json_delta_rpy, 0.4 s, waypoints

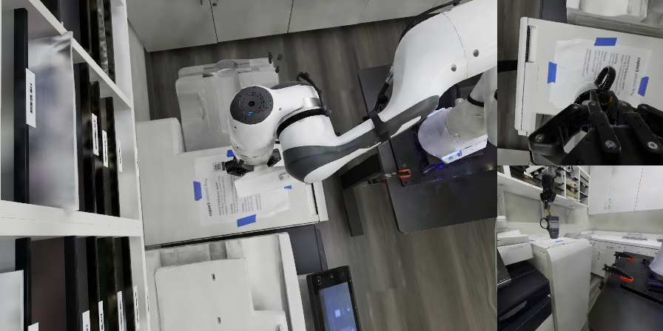R 648 45 355, 0 16 -99, 100 7 1, 19. Camera 689 196 1225, -4 -19 -98, -98 20 0

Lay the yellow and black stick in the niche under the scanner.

{"arm": {"position": {"x": -24.1, "y": 10.4, "z": 131.2}, "rotation": {"roll": -0.3, "pitch": 0.7, "yaw": 16.2}, "grip": 0.00}}
